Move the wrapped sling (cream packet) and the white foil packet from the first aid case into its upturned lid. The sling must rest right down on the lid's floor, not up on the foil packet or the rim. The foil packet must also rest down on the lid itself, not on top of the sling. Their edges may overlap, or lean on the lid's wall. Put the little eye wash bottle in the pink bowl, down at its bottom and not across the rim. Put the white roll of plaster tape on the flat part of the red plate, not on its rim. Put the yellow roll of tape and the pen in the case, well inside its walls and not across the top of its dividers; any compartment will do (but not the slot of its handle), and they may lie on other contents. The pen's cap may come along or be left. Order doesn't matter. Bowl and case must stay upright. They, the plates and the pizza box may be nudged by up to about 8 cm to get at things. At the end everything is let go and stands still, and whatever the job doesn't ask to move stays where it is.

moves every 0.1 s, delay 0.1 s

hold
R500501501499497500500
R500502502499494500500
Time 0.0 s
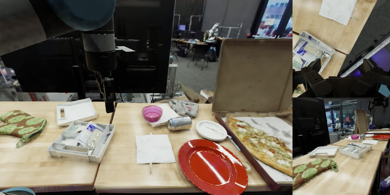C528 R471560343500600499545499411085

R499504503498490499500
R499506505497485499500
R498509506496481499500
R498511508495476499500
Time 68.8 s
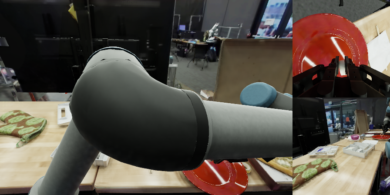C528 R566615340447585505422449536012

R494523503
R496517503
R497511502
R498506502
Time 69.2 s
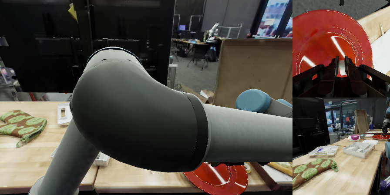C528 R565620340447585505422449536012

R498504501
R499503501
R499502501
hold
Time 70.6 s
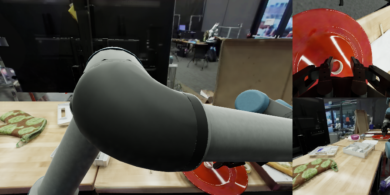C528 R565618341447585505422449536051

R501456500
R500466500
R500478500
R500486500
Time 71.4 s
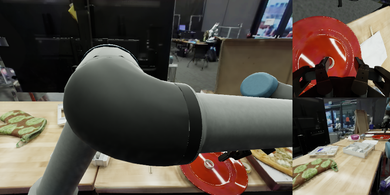C528 R565608341447585505422449536051

R500498499
hold
hold
hold
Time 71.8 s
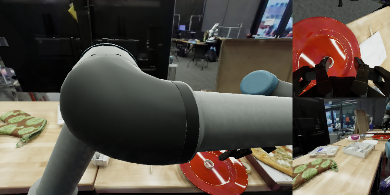C528 R565607340448585505421450536051

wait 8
R502502500499501500500
R505503501497504499500
R511506501495508497500
R518508502492513494500
R525511502489518491500
R531513503486523489500
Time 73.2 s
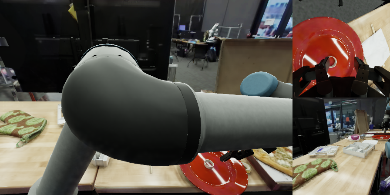C528 R568608340451587505423454544051

R537515503484528487500
R541515504483532485500
R545515504483535484500
R547514505484538482500
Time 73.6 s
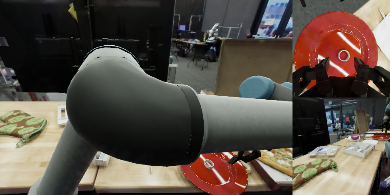C528 R577612341462593503432470567051

R549513506485540482500
R549512506487542481500
R548510506489542481500
R546508506491541482500
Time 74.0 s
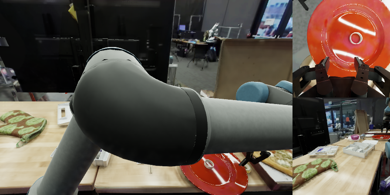C528 R587614342476597501451487586051

R542506506493538483500
R538504506495535485500
R532503505497530487500
R526502505498525489500
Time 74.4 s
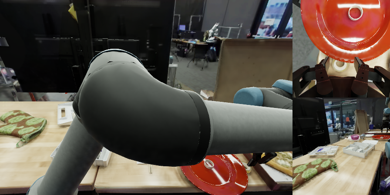C528 R599615343492600500484498599051

R519501504499518492500
R512501503499512495500
R506501503500507497500
R503502502500504499500
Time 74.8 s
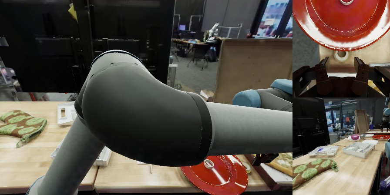C528 R603615343499600500498500600051

R501502502
R500502502
R499501502
R499501502
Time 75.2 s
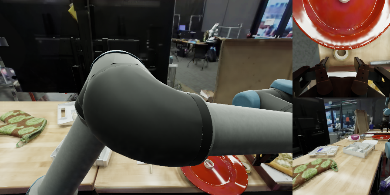C528 R604616344499600500500500600051

hold
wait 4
R500504499500500500509
R500509498500502500509
R501513498500503500509
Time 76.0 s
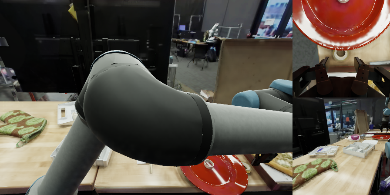C528 R603616344499600500500500600051

R501515498500503500509
R501516498
R501515498
R500514498
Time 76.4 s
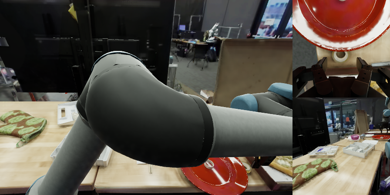C528 R603619344499600500502500600060

R500513498
R500512498
R500511498
R501510498
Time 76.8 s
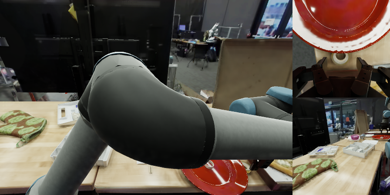C528 R603623344499600500503500600060

R501509498
R501509498
R501507498
R500506498
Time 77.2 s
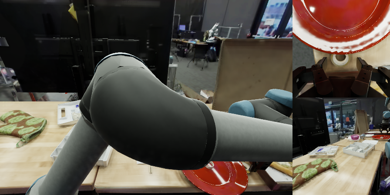C528 R603625344499600500503500600060

R500506498
R500505498
R500505498
R501505498
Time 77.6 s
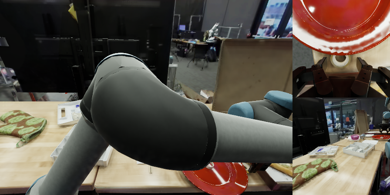C528 R603626344499600500503500600060

R501505498
R501505498
R501505498
R500505498
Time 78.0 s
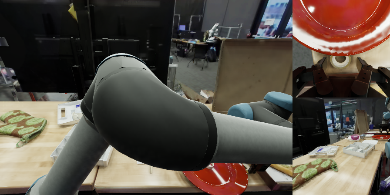C528 R603627344499600500503500600060

R500505498
R500505498
R500505498
R501505498
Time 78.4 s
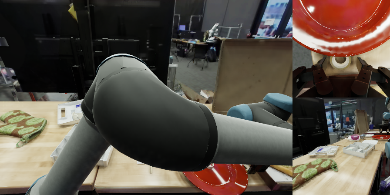C528 R603628344499600500503500600060

R501504498
R501503498
R501502498
R500501498
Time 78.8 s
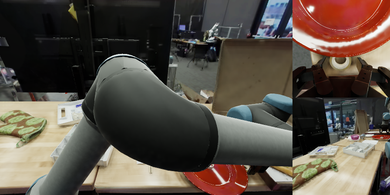C528 R603628344499600500503500600060

R500501498
hold
hold
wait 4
R500499500500500500460
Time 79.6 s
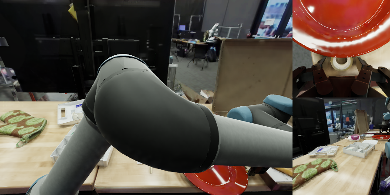C528 R603629343499600500503500600060

R500499500500500500460
R500499500500500500460
hold
R500499500500500500460
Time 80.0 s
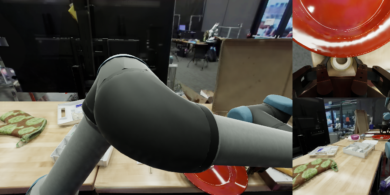C528 R603629343499600500503500600042

R500499500500500500460
R500499500500500500460
R500499500500500500460
hold
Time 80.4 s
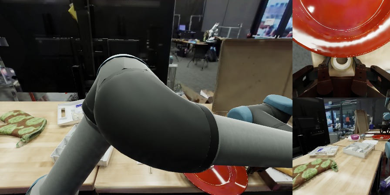C528 R603629343499600500503500600042

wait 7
R505497500500500495490
R509495500499500491490
R511492500499500488490
R512490500499500486490
R509479500499500489490
R506469501500500492490
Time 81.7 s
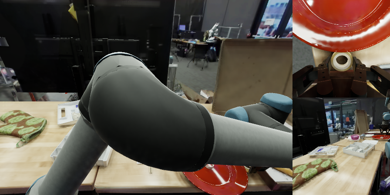C528 R606627343508600500503500600042

R496463501500500498490
R487460502500500502490
R480459503500500506490
R475459504500500508490
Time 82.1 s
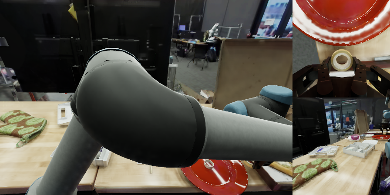C528 R606618343511599500504500600042

R479468504500500507490
R484478504500500505490
R490487503
R494493503
